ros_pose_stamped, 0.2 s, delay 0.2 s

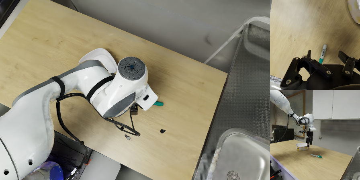R 493 -242 127, -3 -2 -100, 91 41 -4, 84. Camera 357 -304 868, 23 10 -97, 41 -91 0
pose: {position: {x: 0.4927, y: -0.2424, z: 0.1271}, orientation: {x: -0.541, y: -0.841, z: 0.018, w: 0.005}}
gripper: {position: 0.0844}

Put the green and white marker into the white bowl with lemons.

pose: {position: {x: 0.5243, y: -0.2871, z: 0.0994}, orientation: {x: -0.609, y: -0.793, z: 0.001, w: -0.001}}
